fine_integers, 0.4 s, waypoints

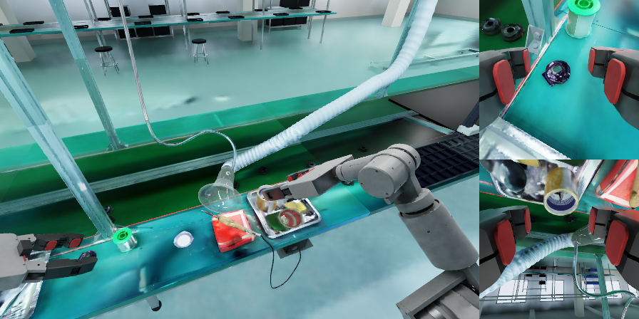R 730 -146 166, 55 39 -74, -59 81 0, 106. L 540 542 45, 50 -50 -71, -72 -70 -1, 106. Base. Camera 134 -1 789, 77 0 -63, 0 -100 -1
73023,-14625,16638,-7485,23080,2823,10600,54009,54218,4504,24538,-10432,10172,10600,0,0,0

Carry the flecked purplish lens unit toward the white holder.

73017,-14607,16630,-7481,23066,2822,10591,54270,54423,3948,24515,-10540,10245,10590,0,0,1
